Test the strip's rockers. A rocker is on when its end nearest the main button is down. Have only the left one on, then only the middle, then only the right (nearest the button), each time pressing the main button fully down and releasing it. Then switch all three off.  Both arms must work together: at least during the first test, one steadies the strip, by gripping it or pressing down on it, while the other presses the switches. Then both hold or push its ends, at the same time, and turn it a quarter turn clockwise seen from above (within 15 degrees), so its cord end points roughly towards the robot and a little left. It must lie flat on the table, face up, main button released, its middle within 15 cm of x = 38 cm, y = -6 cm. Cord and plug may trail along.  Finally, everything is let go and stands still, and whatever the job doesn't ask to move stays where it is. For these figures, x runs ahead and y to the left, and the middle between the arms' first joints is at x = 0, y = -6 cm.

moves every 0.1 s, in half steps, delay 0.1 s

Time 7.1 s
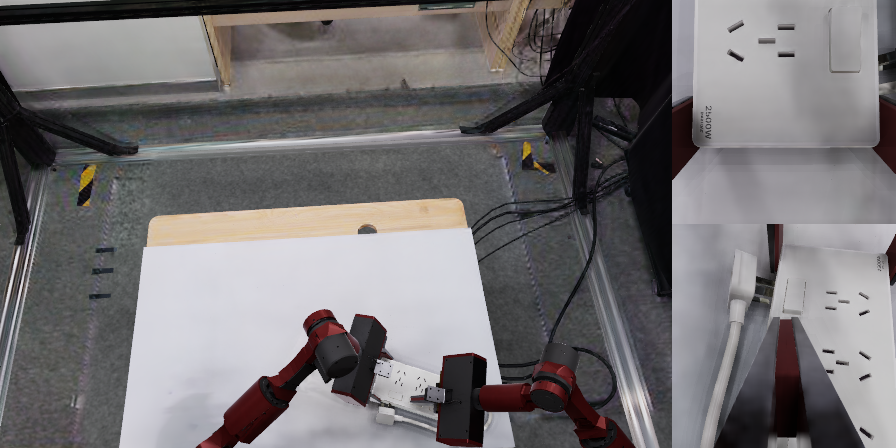C563 R532788299437576513519500598000e636773256 L520796311541590487469501405085e443764269

R457512514
R486514503
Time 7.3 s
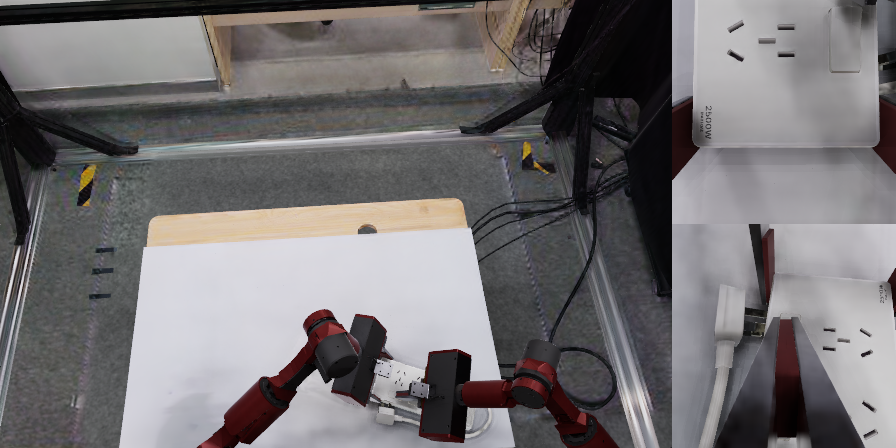C563 R527789301436576513521500598000e631774258 L520796311541590487469501405085e443764268

R498514500 Le513500487
R500510500 Le515500487
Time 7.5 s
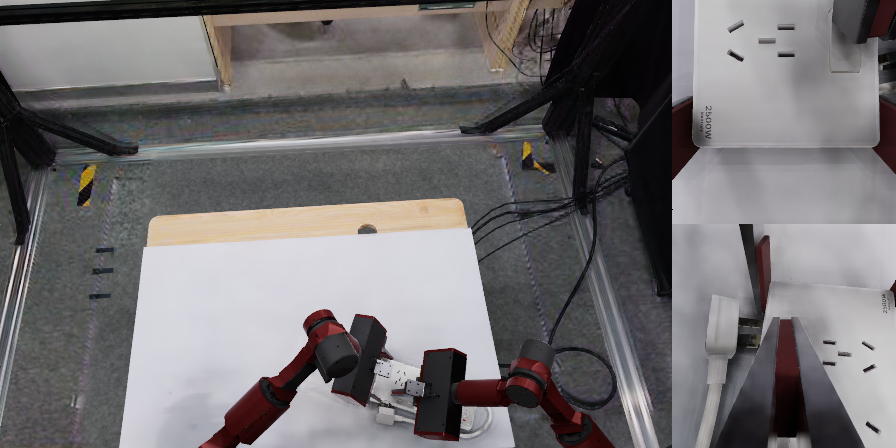C563 R526790302436576514521500598000e631774257 L520796311541590487469501405085e444764267

R500506500
R500508500
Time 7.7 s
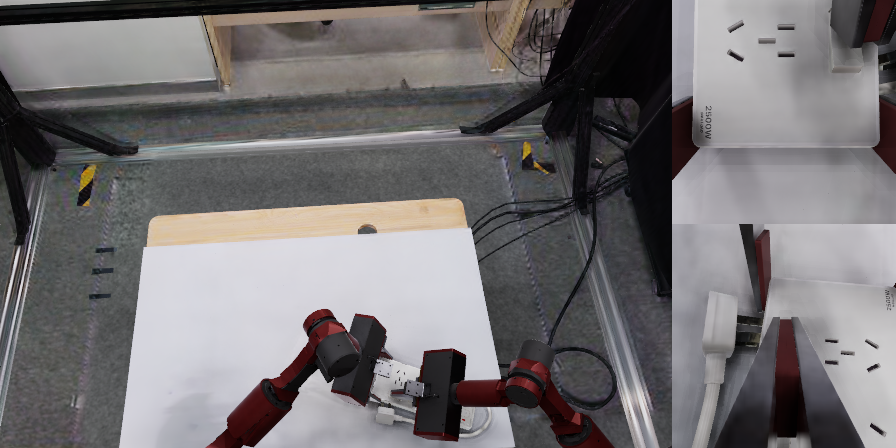C563 R526790302436576514521500598000e631774257 L520796311541590487469501405085e445764267

R504494498
R506480498
